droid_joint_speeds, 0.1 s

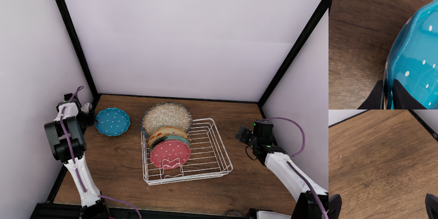R joints -1 73 44 -11 12 21, 370 -349 153, 74 -23 -63, -40 -90 -14, 88. L joints 28 124 99 -50 24 4, 451 468 70, 39 -24 -89, 28 -89 36, 9. Camera -130 61 859, 67 2 -74, 6 -100 2

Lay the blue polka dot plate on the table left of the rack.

[0.00, 0.00, 0.00, 0.00, 0.00, 0.00, 0.00, -0.05, 0.23, 0.05, 0.15, 0.03, -0.23, 1.00]
